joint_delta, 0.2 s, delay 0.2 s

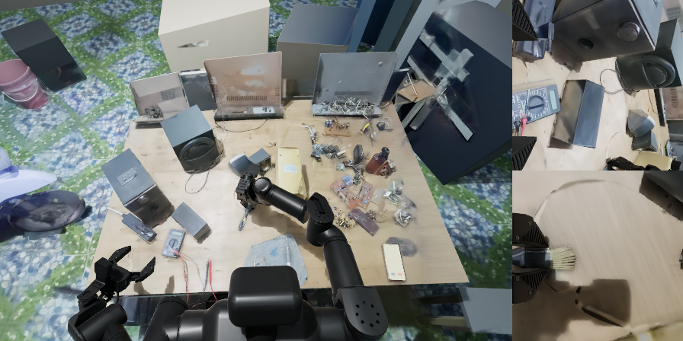R joints -70 -4 88 -53 -153 15 -73, 503 28 17, 3 -1 -100, -36 -93 -1, 26. L joints 34 10 61 -134 5 37 -75, 272 444 156, 75 -33 -58, -41 -91 -1, 108. Camera 43 11 1182, 49 -2 -87, -4 -100 0

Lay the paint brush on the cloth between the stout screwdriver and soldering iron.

R485477485443487480461486
